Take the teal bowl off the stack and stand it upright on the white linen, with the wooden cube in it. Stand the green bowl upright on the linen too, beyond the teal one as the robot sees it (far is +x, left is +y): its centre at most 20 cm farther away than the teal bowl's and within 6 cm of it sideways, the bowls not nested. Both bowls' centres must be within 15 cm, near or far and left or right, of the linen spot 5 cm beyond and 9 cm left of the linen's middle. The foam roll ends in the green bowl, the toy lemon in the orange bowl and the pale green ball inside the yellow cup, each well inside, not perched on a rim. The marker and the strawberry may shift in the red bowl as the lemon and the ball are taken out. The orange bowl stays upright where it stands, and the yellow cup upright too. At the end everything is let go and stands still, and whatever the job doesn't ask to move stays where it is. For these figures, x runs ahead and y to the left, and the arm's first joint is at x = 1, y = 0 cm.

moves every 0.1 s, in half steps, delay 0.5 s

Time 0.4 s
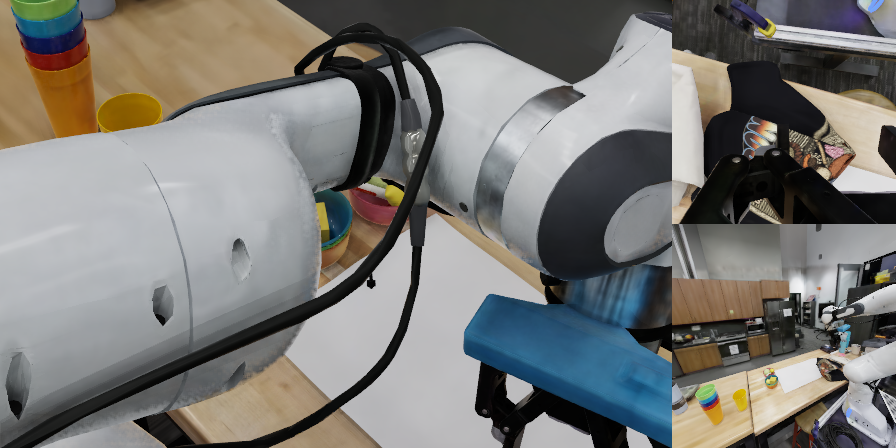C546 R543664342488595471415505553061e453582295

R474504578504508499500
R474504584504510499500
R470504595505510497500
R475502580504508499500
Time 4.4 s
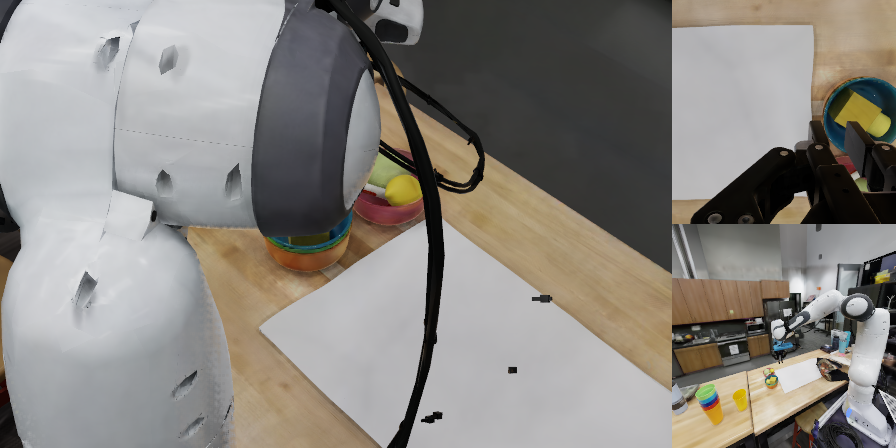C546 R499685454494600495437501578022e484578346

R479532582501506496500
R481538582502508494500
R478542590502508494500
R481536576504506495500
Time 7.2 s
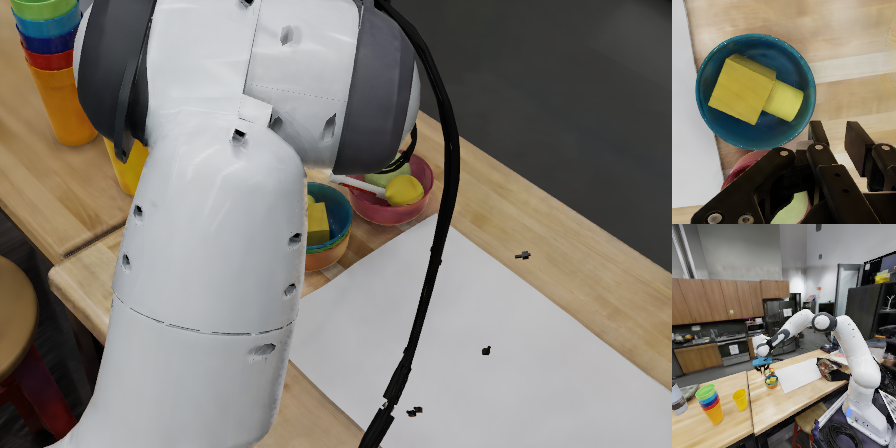C546 R486708488500600499445500584022e490598378

hold
hold
R497528491
R497550484
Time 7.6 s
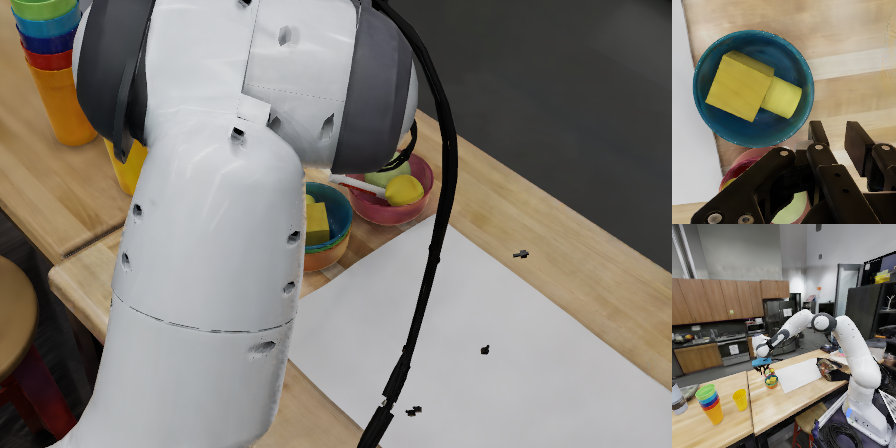C546 R487709489500600499445501584022e490598378

R495552484
R497558484
R496554486
R497548489
R497534491
R499528491
R498522493
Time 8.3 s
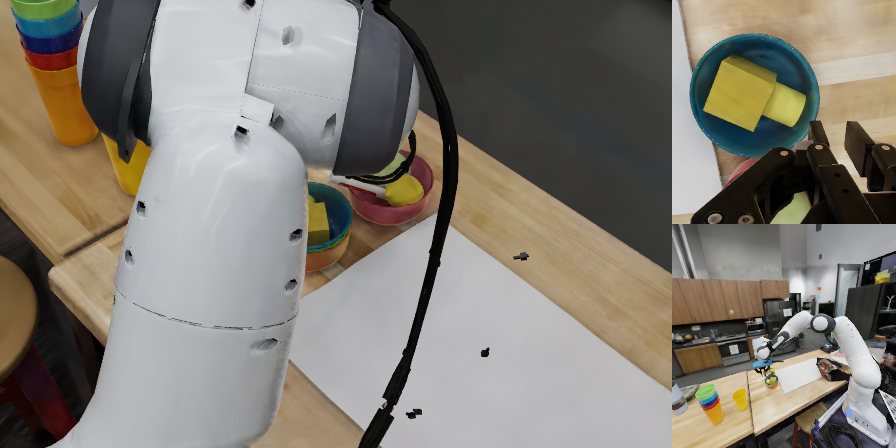C546 R486715488500600499445501584022e491600380

R500520494
R500520494
R500518494
R498518493
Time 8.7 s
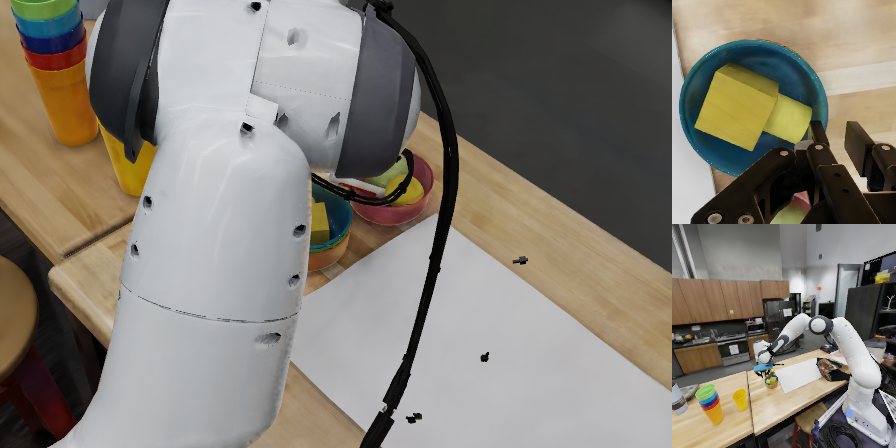C546 R486721487500600498445501584022e491602381

R498520493
R498516493
R498512493
R500506494
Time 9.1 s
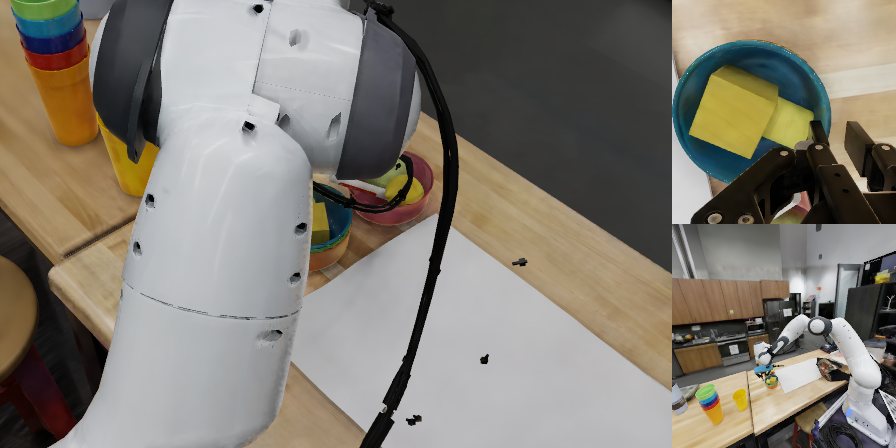C546 R486724487500600498445501584022e491603383

R500502494
R500500494
R500498494
R500496494
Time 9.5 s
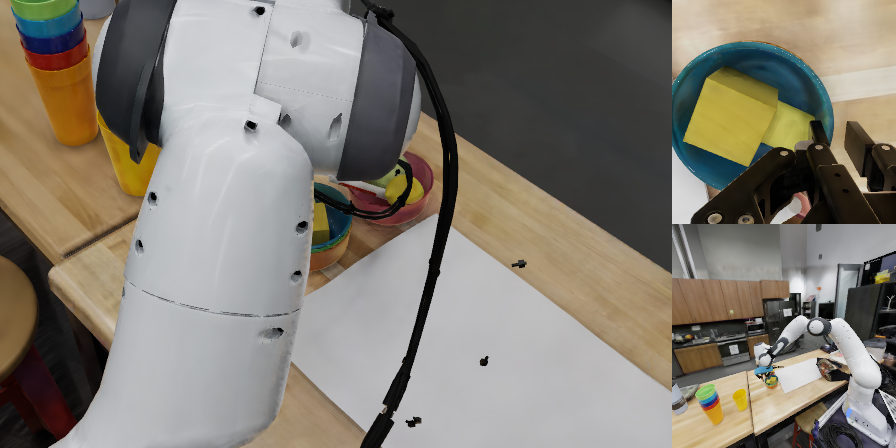C546 R486726487500600498445501584022e491604383

R502496494
R501494496
R501494496
R501494496
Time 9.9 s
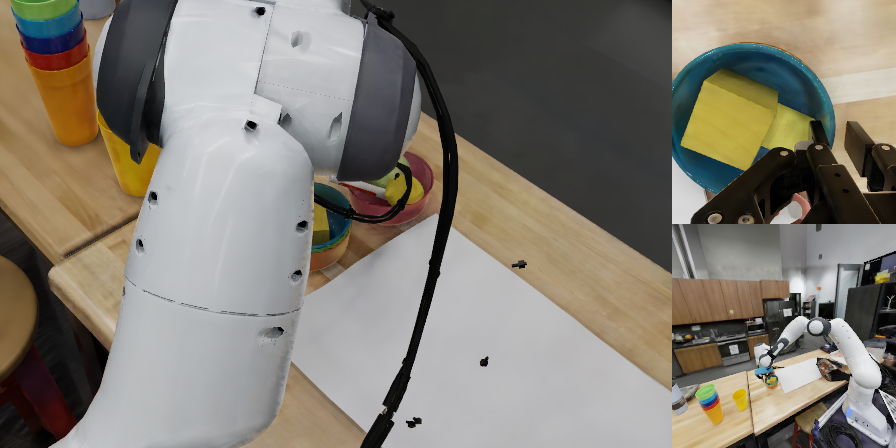C546 R486727487500600499445501584022e491604383

R501496496
hold
hold
hold
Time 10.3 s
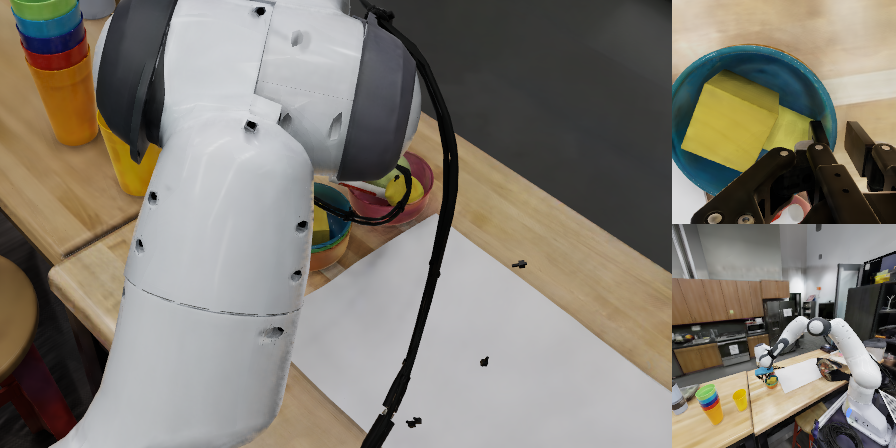C546 R486728487500600499445501584022e491604383

hold
hold
R499500502502500501478
R499500502502500501478
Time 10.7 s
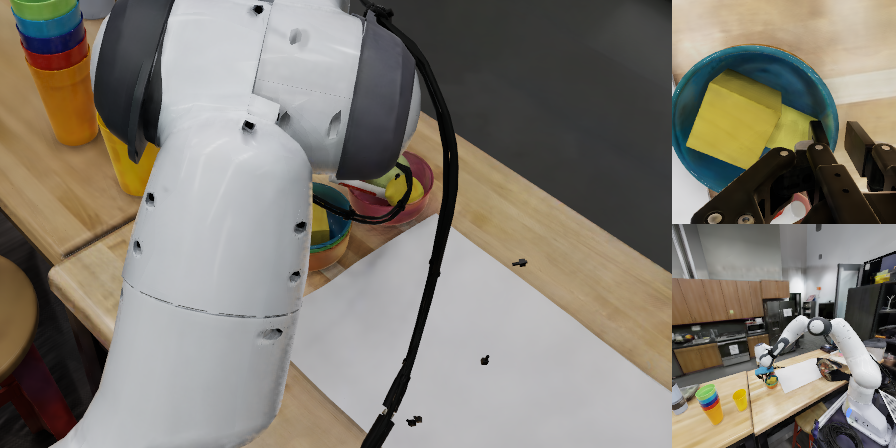C546 R486727486500600499445501584022e491603383

R499500502500500500481
R500500500500500500491
hold
hold
hold
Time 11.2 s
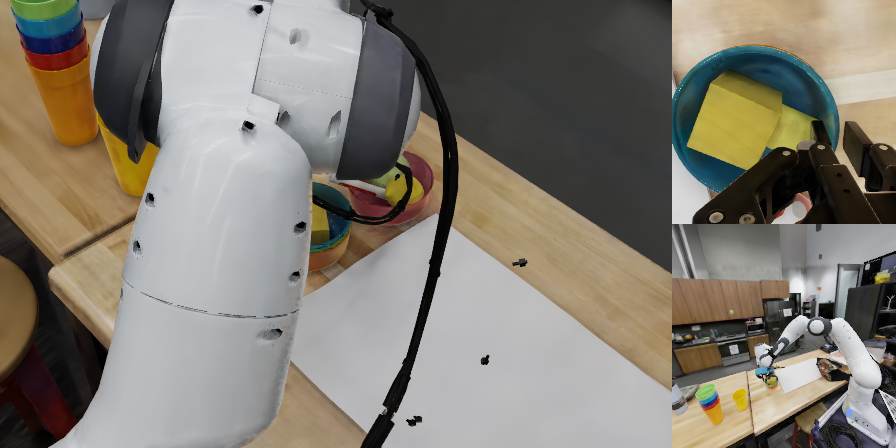C546 R486727486500600500445500584010e491603383

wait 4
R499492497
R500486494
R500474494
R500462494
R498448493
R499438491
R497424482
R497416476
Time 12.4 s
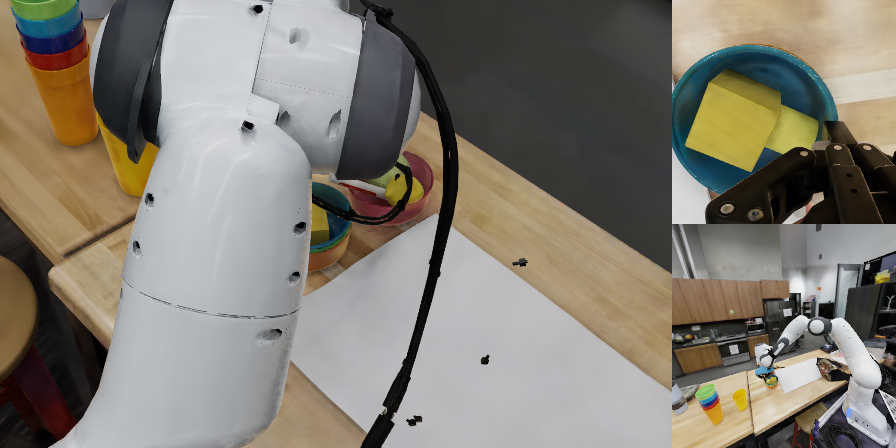C546 R486726486500600500445500584002e491603382

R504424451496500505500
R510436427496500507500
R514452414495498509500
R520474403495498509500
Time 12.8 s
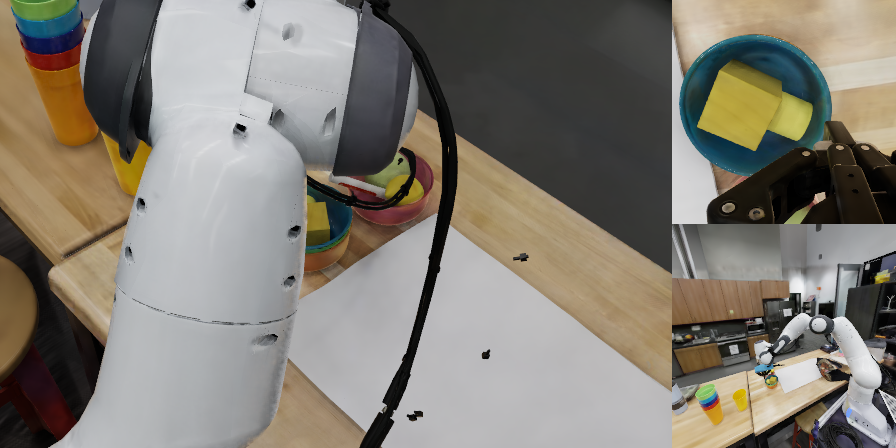C546 R487720487502600501445500584001e490600380

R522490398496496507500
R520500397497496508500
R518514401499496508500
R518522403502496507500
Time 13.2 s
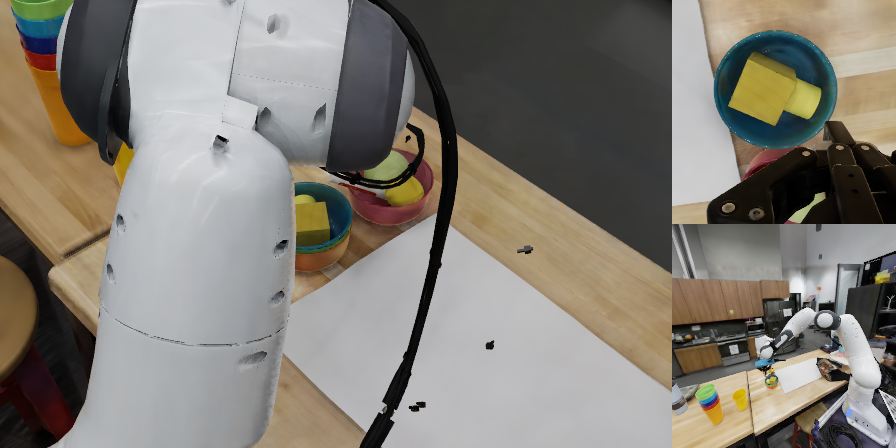C546 R490708481503600501447501585001e489593372

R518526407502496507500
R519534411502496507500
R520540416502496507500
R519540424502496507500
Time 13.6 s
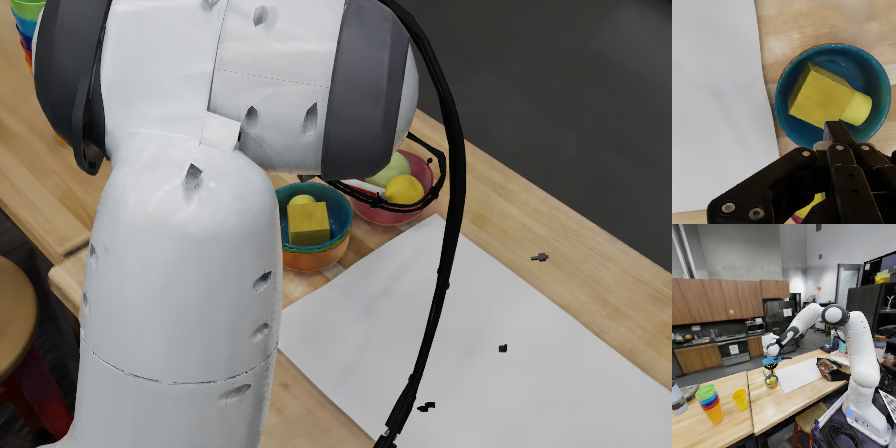C546 R496708467503600499447503585001e489586363

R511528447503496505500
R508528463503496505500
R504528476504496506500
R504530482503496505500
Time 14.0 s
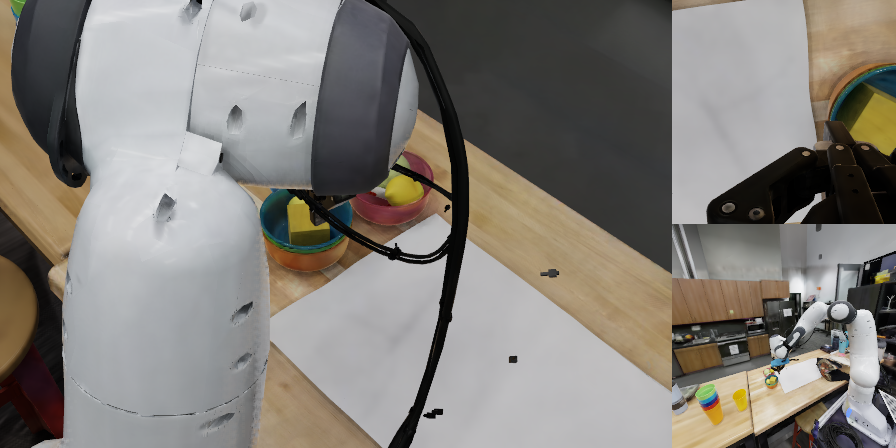C546 R500713454503600498447503585001e488583357

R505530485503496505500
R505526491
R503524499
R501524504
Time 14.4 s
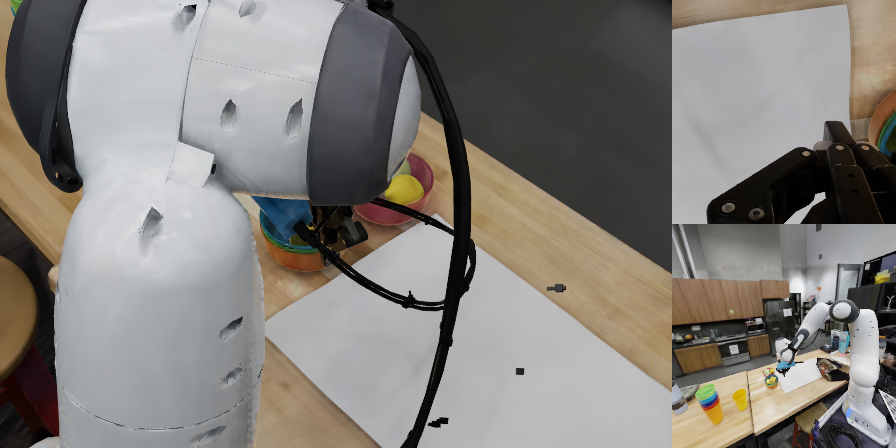C546 R502719446502600498447503584001e489582355

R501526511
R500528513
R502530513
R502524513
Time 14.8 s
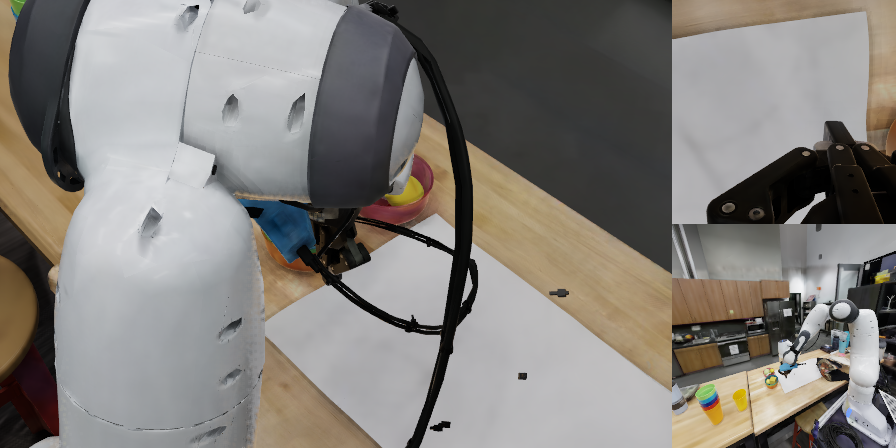C546 R503723443502600499447502585001e489582355

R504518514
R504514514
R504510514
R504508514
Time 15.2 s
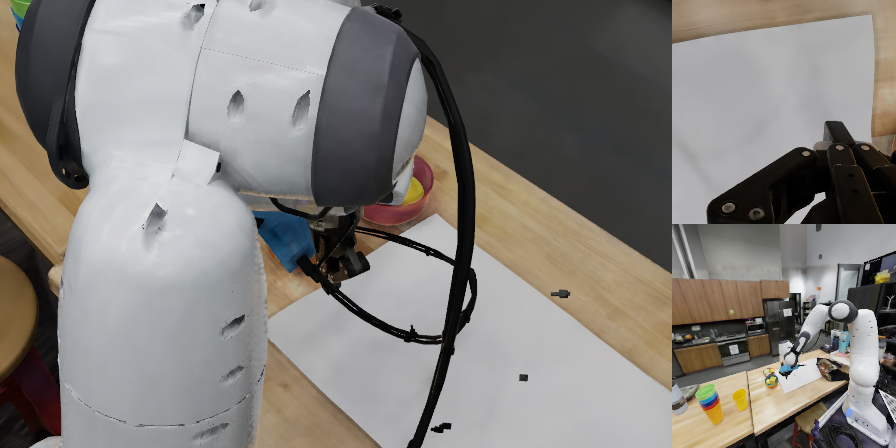C546 R502725442501600499447501585001e490582356

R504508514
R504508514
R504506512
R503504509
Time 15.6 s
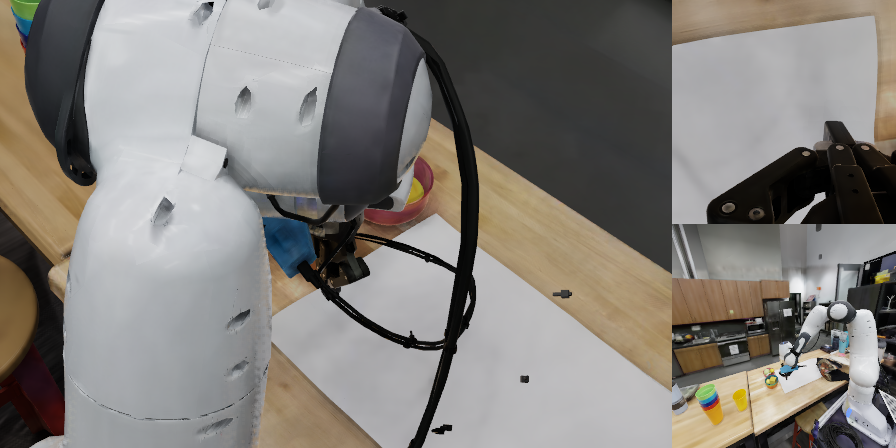C546 R502727442500600499447501585001e490583357

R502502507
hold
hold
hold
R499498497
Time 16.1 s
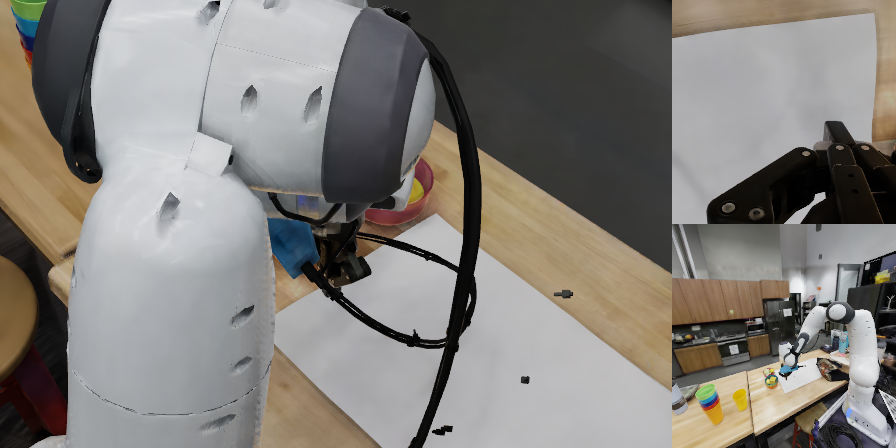C546 R502728443500600500445500584001e491584358

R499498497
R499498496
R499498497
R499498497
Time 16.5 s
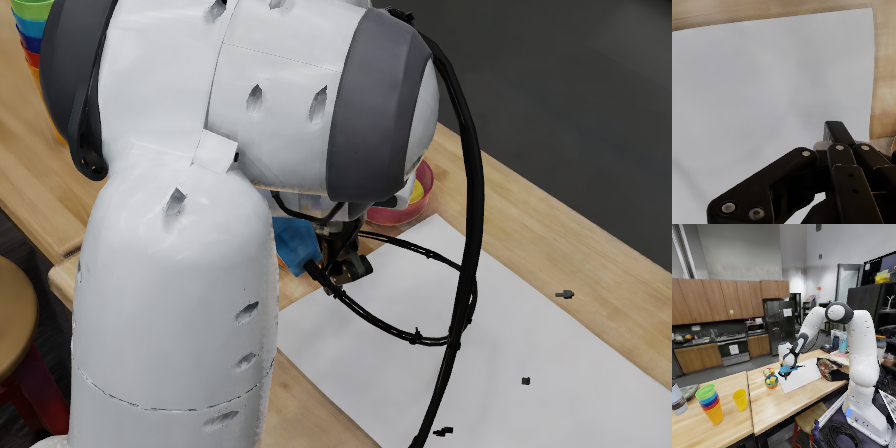C546 R503728444500600500445500583001e491584359

R499498497
R499498497
R498484499500502500522
R497470501500502500522
R489448520500502500520
R482428536500502500510
R470430559
R461442573
R454456582497504503500
R449478588497506503500
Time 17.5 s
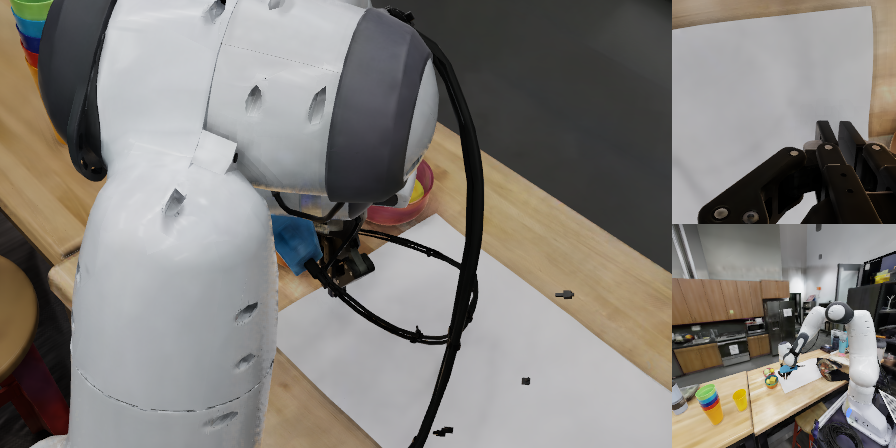C546 R503726445500600500445500583021e491584358

R449496595496506505500
R452510600496506505500
R466518577497506503500
R468524578496504501500
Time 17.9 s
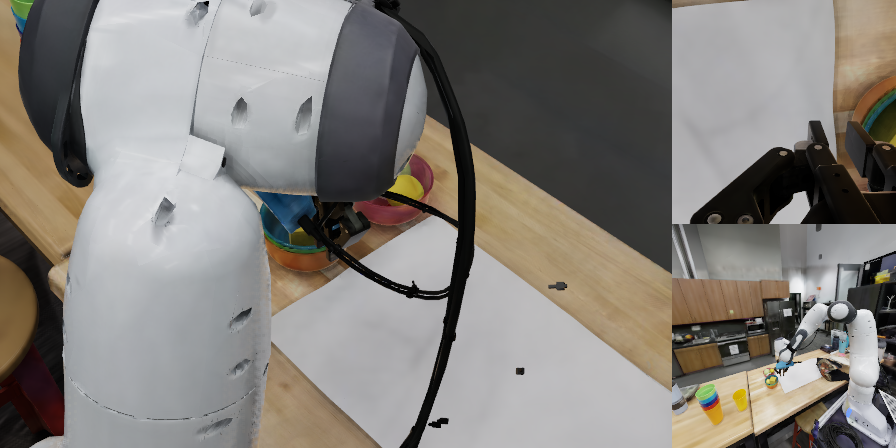C546 R500716454502600501443500582023e489584358

R466528582496504501500
R462528589496504501500
R467524573496504501500
R472532564496506501500
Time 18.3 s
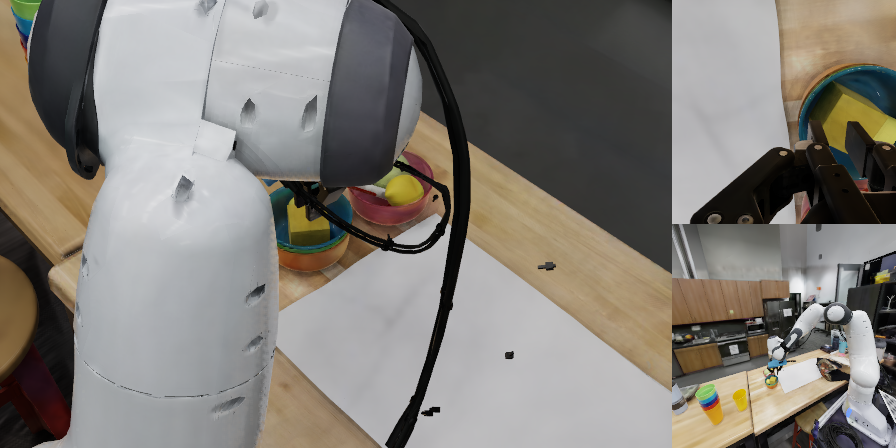C546 R494714466500600501444499583023e489587364

R479536556496506499500
R482538549
R484536543
R484530537
